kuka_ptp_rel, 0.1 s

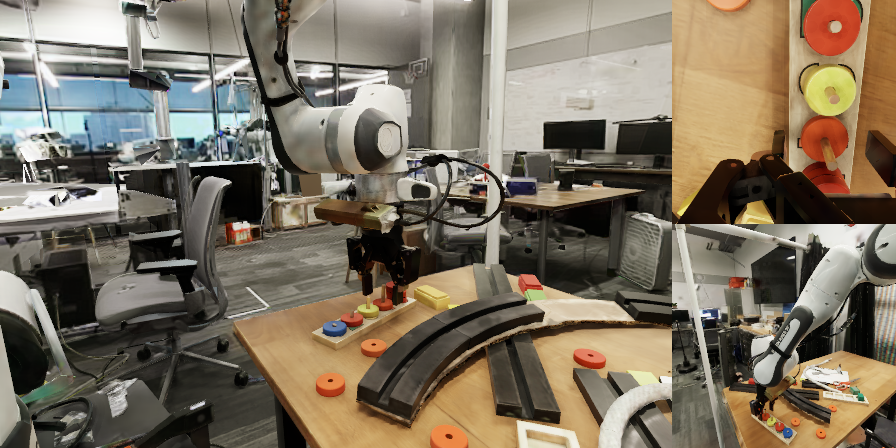R joints 17 26 0 -123 -1 149 11, 548 165 35, -1 0 -100, -11 99 0, 58. Camera 68 -301 305, 62 76 -21, 77 -64 -2

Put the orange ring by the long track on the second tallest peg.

PTP_REL {A1 -0.15, A2 -1.87, A3 -0.01, A4 -0.54, A5 -0.06, A6 -1.36, A7 -0.72}
GRIP(57.4)
